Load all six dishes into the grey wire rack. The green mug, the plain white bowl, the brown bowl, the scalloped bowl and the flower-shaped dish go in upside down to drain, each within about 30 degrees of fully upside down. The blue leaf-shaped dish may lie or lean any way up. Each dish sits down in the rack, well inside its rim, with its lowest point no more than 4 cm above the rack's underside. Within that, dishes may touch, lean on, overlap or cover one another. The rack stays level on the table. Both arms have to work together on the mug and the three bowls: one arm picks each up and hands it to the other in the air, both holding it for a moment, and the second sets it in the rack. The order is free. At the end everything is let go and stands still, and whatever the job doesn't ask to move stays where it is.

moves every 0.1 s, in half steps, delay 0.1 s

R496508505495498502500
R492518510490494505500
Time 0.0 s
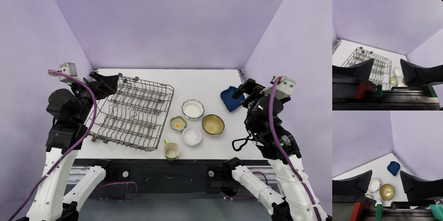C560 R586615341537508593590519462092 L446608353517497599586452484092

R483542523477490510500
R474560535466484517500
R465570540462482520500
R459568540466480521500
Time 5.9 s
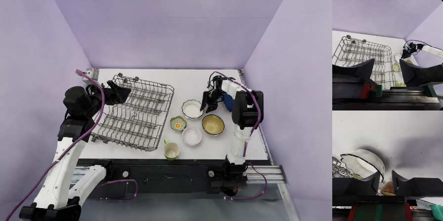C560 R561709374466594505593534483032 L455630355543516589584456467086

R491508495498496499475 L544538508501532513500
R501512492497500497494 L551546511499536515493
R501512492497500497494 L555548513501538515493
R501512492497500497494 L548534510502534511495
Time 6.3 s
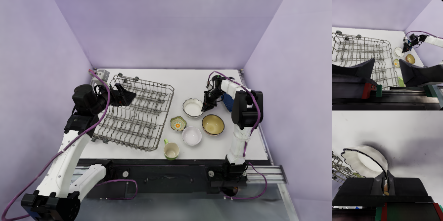C560 R560709374465594506592535485007 L460638357552523582582459459082

R501512492 L551538513499536513500
R501512492 L553534514499538513500
R501504492 L558530516499544515500
R498494493 L559518518498548516500
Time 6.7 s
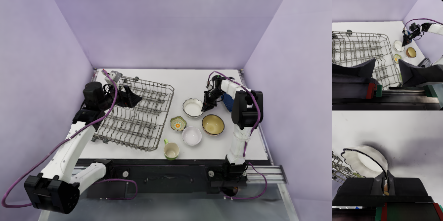C560 R560709374465594506592535485007 L467649358562532572577461451079

R494466493500500500494 L551494517501548515500
R492438493501500503494 L545484511501548513500
R479412494511500511494 L536486501501538509500
R467386498519498518494 L527492491500530506500
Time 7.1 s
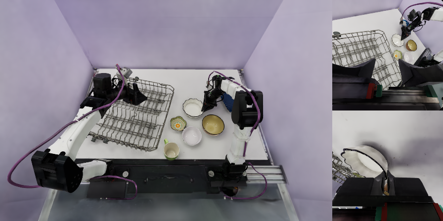C560 R560709374466594505593535485007 L473652363571540558570464439079

R460376504526500523494 L520492486500524504500
R441362509535498533494 L517484489502518501500
R424360509538498540494 L513480494504514500500
R421378504536498541494 L513480494503512497500
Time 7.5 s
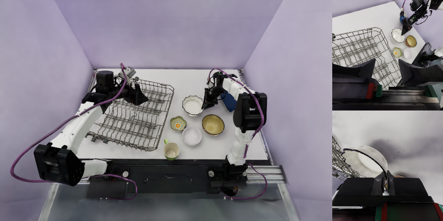C560 R558699374464592511592538488007 L474653362574543552567465435079

R411384509539498545494 L513480494503512497500
R404384517542498546494 L512480496503510497500
R409388521540498545494 L511482498505508498500
R401382529546498548494 L508490497503506499500
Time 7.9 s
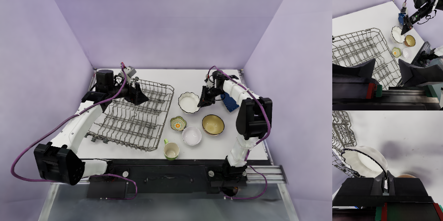C560 R549691373454586520587548494007 L475652362575542550565465432079

R396380531550496549494 L503496497
R403386529548496548494
R396382531550496549494
R390378535553496550494
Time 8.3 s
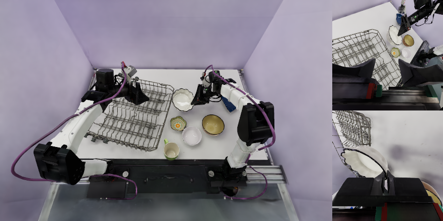C560 R538686374444577530581558501007 L476651361577541549563465430079

R412386533546496543494
R421384532544494541494
R416380534549494545494
R407380535555494547494
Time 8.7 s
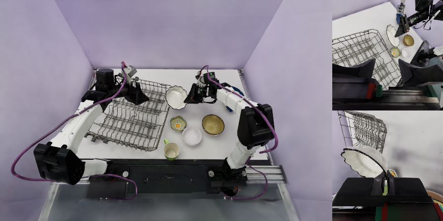C560 R528683376438568538575565507007 L476651361577541548563465430079

R404382527555492547494
R424378526549492540494
R434374533553494542494
R440374535554496542494
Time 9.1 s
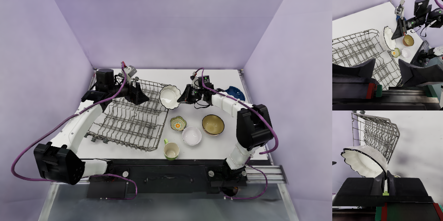C560 R519683377431558544569571514007 L476651361577541548563465430079

R437378530556494543494
R439378524551494539494
R445376526554494538494
R455378528554496538494
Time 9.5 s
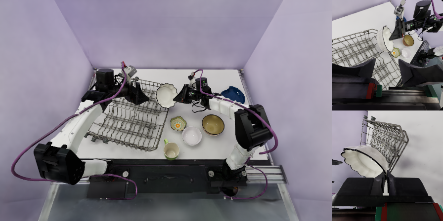C560 R513681379427547549563575522007 L476651361577541548563465430079

R460388525552496537494
R463392524550496536494
R465394525549496534494
R465398523547496533494
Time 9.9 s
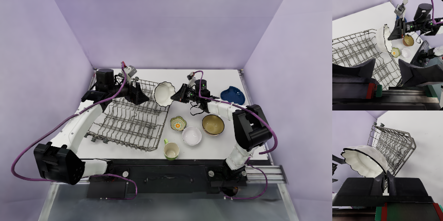C560 R509678380423535554557576531007 L476651361577541548563465430079

R467404519547498533494
R474406518542498529494
R479406516538498525494
R485402516534498524494
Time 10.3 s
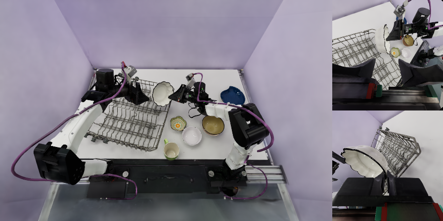C560 R506678381421527556553577537007 L476651361577541548563465430079

R488402515533498521494
R489406513529498520494
R489410511527498519494
R492414510527498519494
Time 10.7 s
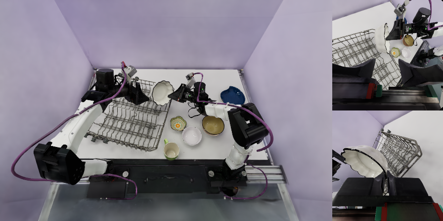C560 R505677382421524556551577539007 L476651361577542549563465430079

R492418510526498516494
R493426506525498514494
R494436504522496510494
R497450503516498508494
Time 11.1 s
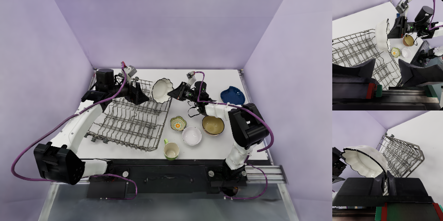C560 R505671383420517558547577543007 L476651361577542549563465430079

R497470503511498504494
R500490504
R500504504
R502508505
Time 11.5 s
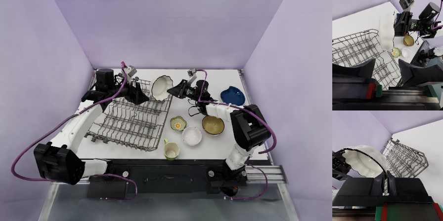C560 R504665382419510557544575549007 L476651361577542549563465430079

R502508505
R502508505
R502508505
R500508504
R500508504
R500508504
R502506505
R500506504
R500506504
R501508503
R502508501
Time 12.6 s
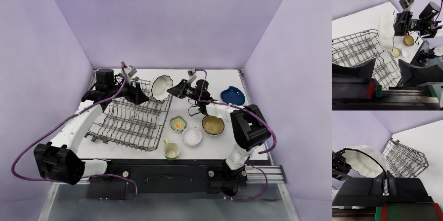C560 R504665383419510557544575549007 L476651361577542549563465430079

R502508501
R502508501
R500506500
R500506500
R500506500 L510502508
R500504500 L517502517
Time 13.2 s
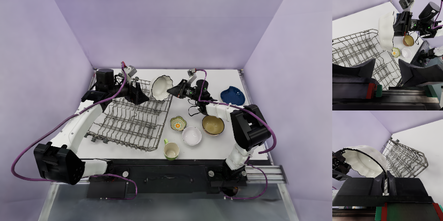C560 R504665383419511557544575549007 L476651361577542549563465430079

L538512534498498499500
L557514547
L552504543505498498500
L547500544508496497500
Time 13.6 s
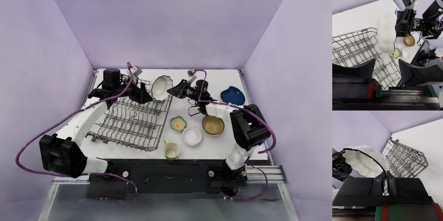C560 R504666383419511557544575549007 L481656364577545546563463431079

L541492544510494495500
L543488544510494495500
L537488538508496495500
L530488533508496495500
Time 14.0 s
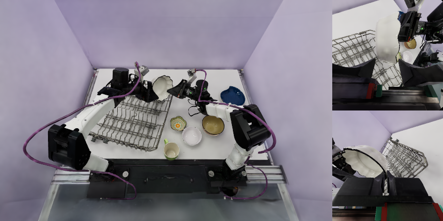C560 R504666383419511557545575549007 L487659368576545546563463432079

L523486528508496495500
L524486526508496495500
L525486525508498497500
L522486521508498497500
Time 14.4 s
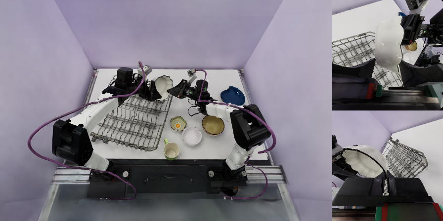C560 R504666383419511557545575549007 L490661371576545547564463433079

L520484521508498497500
L518484520508498497500
L516484519508498497489
L513482516508498497489
